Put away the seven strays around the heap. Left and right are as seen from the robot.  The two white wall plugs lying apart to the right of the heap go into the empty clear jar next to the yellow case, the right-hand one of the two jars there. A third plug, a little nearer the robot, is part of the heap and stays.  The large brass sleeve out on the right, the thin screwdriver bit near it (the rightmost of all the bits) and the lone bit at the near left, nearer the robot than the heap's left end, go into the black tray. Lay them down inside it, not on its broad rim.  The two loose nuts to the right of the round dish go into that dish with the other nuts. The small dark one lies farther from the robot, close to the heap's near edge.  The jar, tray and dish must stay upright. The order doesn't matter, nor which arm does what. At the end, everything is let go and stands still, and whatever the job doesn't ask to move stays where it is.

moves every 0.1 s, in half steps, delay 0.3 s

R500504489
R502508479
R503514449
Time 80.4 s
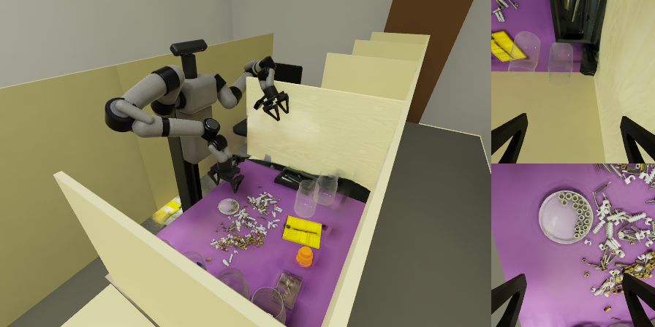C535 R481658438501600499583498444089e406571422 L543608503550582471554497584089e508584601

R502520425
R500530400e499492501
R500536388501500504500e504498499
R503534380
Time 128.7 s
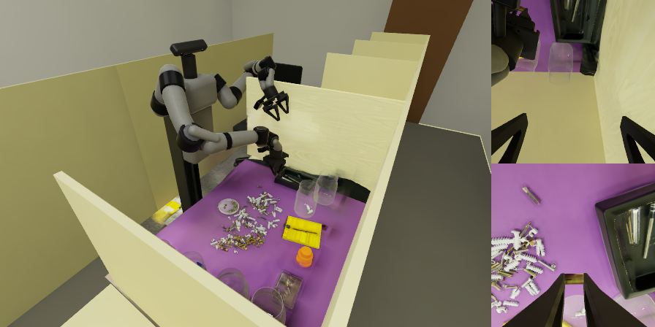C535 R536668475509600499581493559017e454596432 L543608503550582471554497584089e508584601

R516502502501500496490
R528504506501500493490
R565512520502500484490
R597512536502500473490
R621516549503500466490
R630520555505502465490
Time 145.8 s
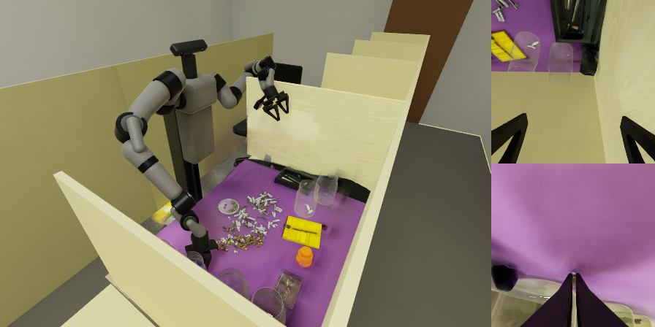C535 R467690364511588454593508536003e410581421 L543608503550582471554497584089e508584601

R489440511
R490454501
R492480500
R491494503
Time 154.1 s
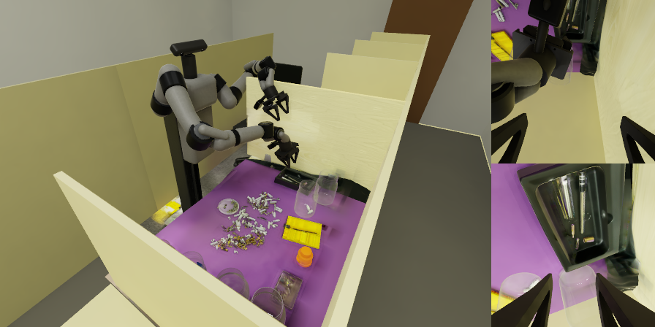C535 R555661484535594499571474566040e461597437 L543608503550582471554497584089e508584601

hold
hold
hold
hold
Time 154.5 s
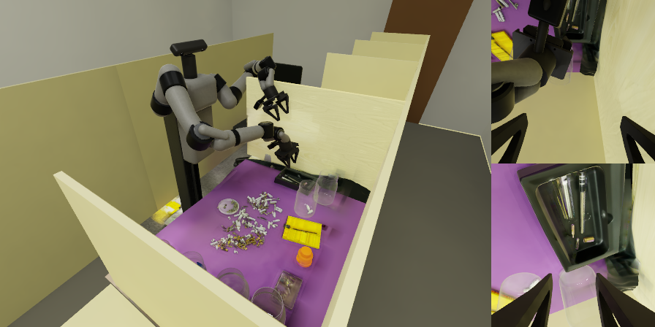C535 R555661484535594499571474566040e461597437 L543608503550582471554497584089e508584601

done
